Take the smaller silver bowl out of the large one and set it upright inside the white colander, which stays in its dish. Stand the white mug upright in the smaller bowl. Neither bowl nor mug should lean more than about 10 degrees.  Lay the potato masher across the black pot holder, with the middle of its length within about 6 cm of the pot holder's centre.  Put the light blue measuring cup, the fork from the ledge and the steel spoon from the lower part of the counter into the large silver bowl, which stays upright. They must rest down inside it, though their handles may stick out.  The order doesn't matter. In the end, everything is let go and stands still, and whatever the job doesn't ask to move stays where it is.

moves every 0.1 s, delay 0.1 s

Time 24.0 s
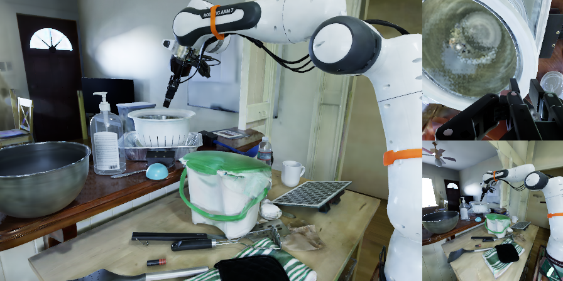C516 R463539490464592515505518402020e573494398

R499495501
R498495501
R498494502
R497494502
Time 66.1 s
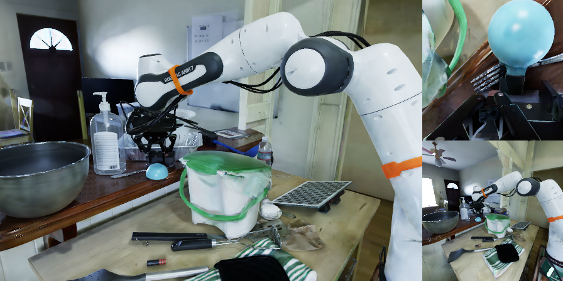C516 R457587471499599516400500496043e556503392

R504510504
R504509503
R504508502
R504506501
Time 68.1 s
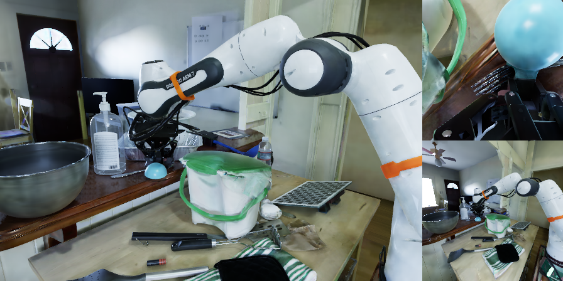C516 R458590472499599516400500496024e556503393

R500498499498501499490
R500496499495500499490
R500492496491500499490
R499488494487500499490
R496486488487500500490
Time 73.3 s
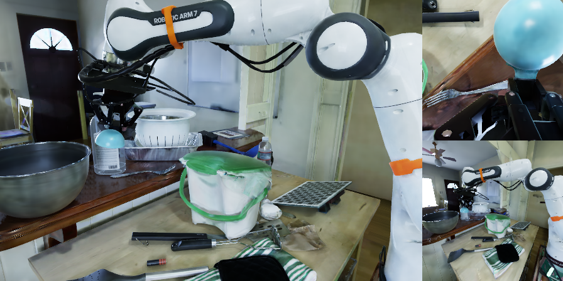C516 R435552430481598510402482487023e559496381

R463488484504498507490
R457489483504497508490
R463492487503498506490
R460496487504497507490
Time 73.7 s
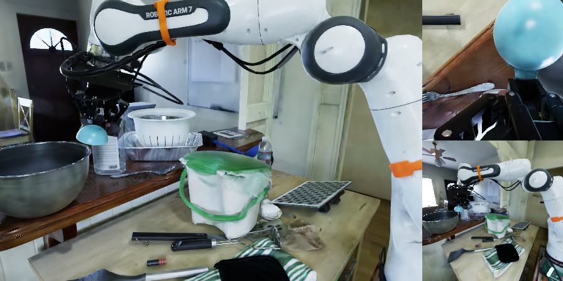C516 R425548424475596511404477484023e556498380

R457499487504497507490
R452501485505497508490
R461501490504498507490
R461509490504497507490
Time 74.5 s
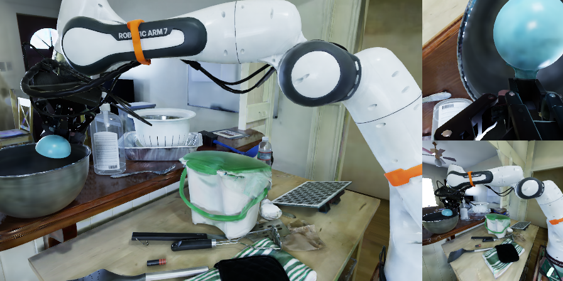C516 R405554415465592515408469475023e545508378

R466537491505496506490
R475528495504497505490
R480530496503498503490
R483532498503498501490
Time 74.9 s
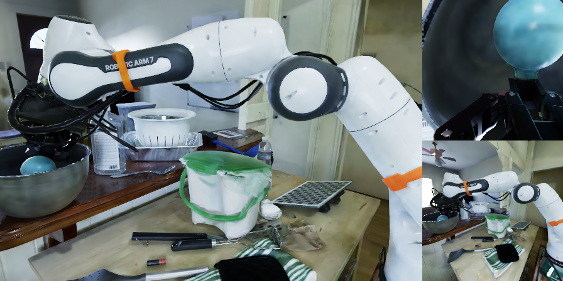C516 R398565412462591516410467471023e541514378

R487523500
R489523500502499500490
R491522501501499500490
R493520502501500499490
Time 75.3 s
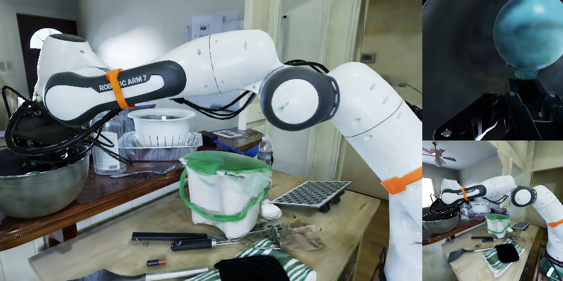C516 R396574411463592517410469470023e538518378

R494519502500500498490
R494515502
R496512502500500498490
R497506501
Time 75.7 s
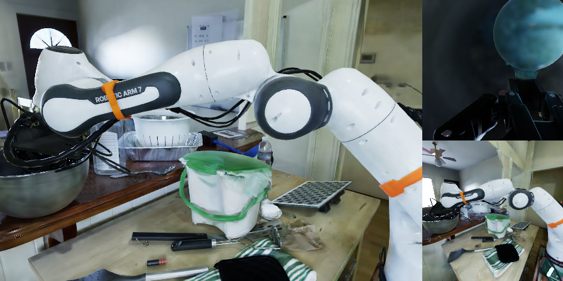C516 R395580412465592516409471470023e536521378

R498502501
R498499500501499500517
R499498500501499500517
R499498500501499500517
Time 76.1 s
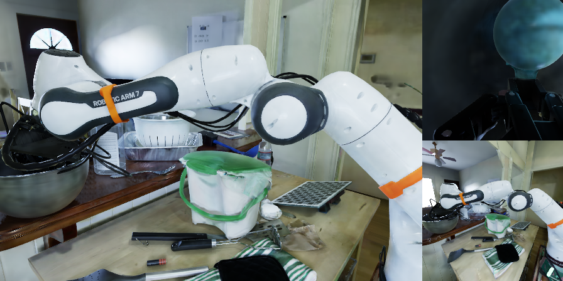C516 R394580412466593516409471470031e535523378

R500499500501499500509
hold
R501502501
R501502501
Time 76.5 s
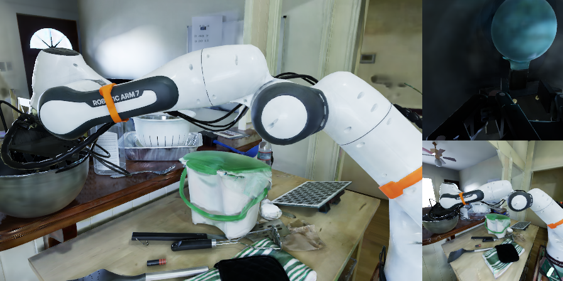C516 R394580411466592517409472470040e535523378

R501502501
R501501501
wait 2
R502496500
R503491500
R506482499
R508473497500500501500
R514460495
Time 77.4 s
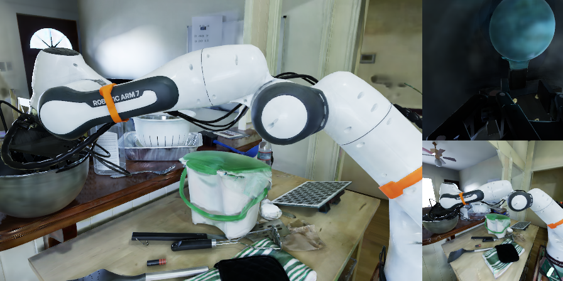C516 R394578412465592517409471469040e536522378

R520451493500498499500
R529449491500496496500
R536450490500493494500
R538460491500492493500
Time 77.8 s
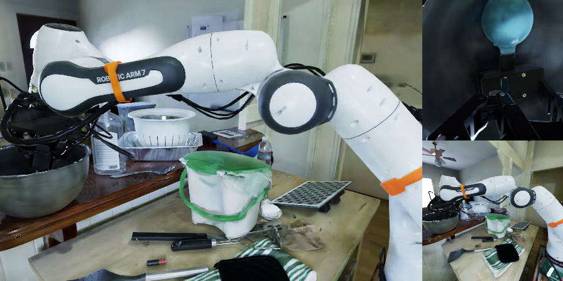C516 R398564411465592517410472467040e539517378

R537470492500491492500
R529484493500493494500
R520495494500495496500
R514501495499497497500
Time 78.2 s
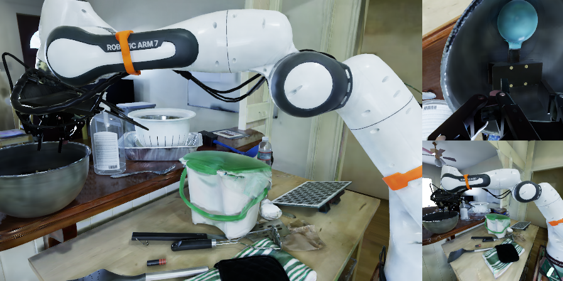C516 R404555410468593516411476461040e543511377

R511503496499498497500
R509502496
R508500496
R507499497
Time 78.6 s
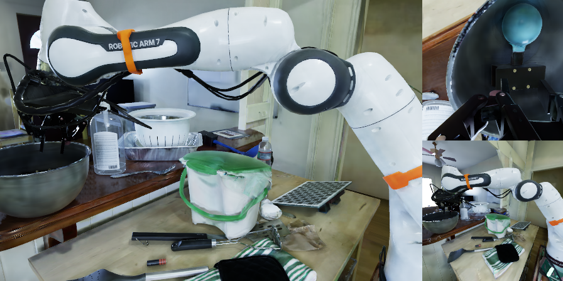C516 R405557409469594516411478460040e544510377

R506498497
R504498498
R502499498
hold
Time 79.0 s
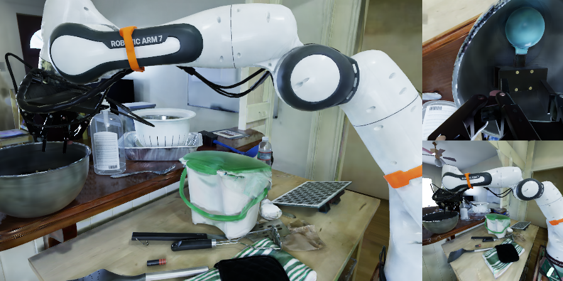C516 R407556409470594515411479459040e545509377

R499502499
R498502499
R498501500
R498500500
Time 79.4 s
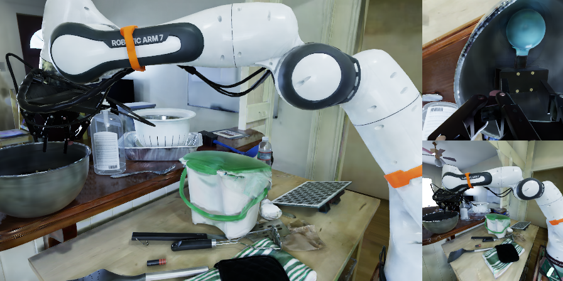C516 R408556408470594515411479460040e545508377

R498500501
R498500501
R498500501
R498499500
R498499500
R498499500
R498499500
R498499500
R498499500
R498499500
R506498500501497499500
R515496499501494497500
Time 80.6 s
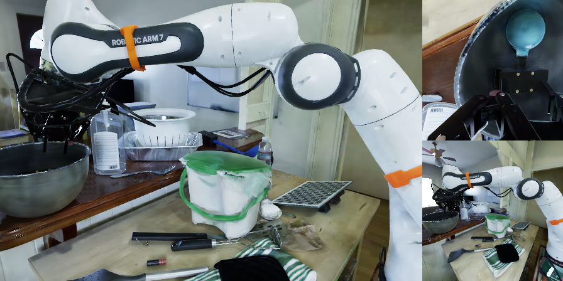C516 R408556408470594515411478459040e545508377

R530493498501489493500
R544491497502485489500
R543493497501488489500
R549494496501486488500
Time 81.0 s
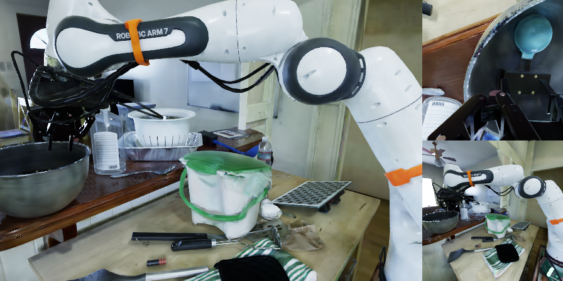C516 R413554409474596513416485448040e548505377

R553497494501485487500
R548500495501486488500
R552503495502485487500
R556505495502483485500
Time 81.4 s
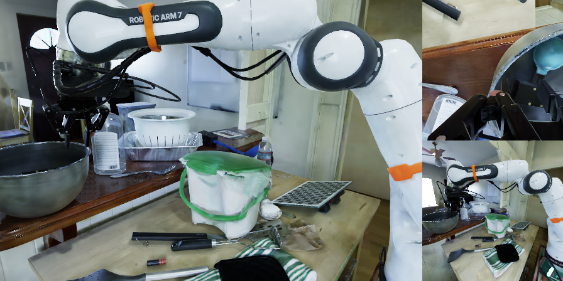C516 R424552408482598512423494436040e554500377

R548506496502486487500
R549509497503486487500
R552513498503484486500
R545513500503487488500
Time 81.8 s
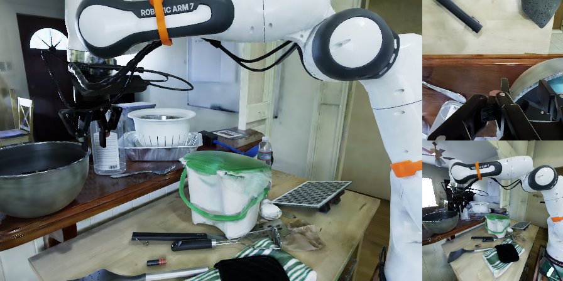C516 R435554406492599510434503425040e558496376

R546517502504486487500
R548521503505484486500
R543519503506486488500
R544523504506486488500
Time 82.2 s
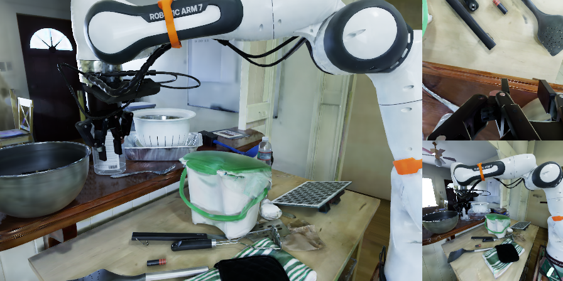C516 R445560405502599511447510416040e562493375

R545525504506485487500
R542524505506486488500
R542527506506486488500
R542530507506486488500
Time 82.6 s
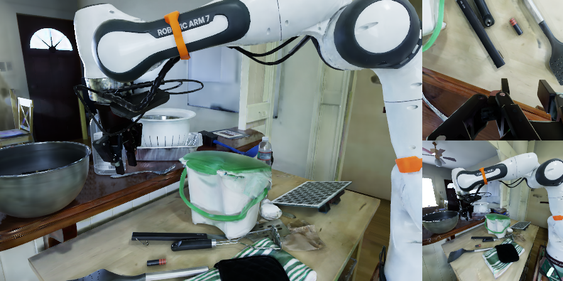C516 R454568404511598514461517409040e565491374

R541530507506486488500
R539533508506486489500
R537535509506485490500
R536537510507485491500
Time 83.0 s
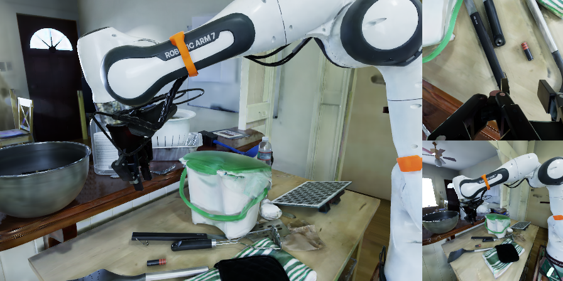C516 R464579404521596518476522405040e567490374

R529527509506488493500
R527528510506489494500
R526529511505490494500
R528533512505489494500
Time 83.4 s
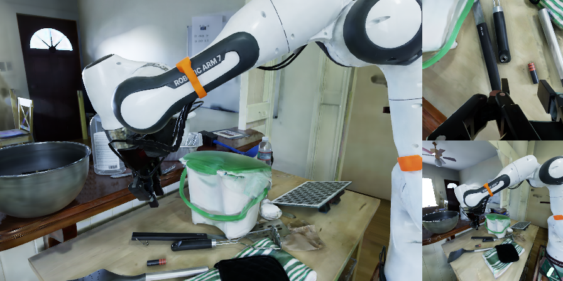C516 R471589405526594522489526404040e567489373

R524528511505491495500
R521529512505492497500
R518527513505493498500
R516527514504494498500
